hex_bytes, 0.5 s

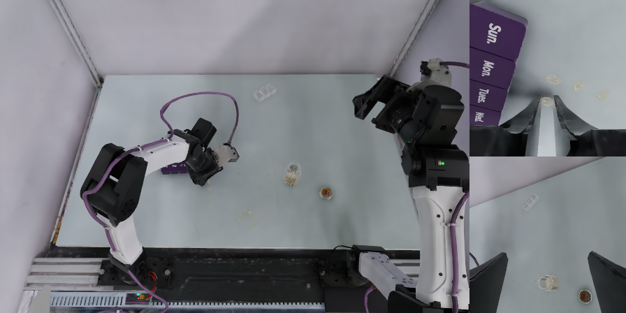R 311 581 478, -4 32 95, 92 37 -9, 85. L -116 943 467, 26 96 10, 41 -1 -91, 12. Camera 963, -1 86 51, 100 1 0

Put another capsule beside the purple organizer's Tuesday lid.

8008008008008008000007FF8047FF800800800FFF
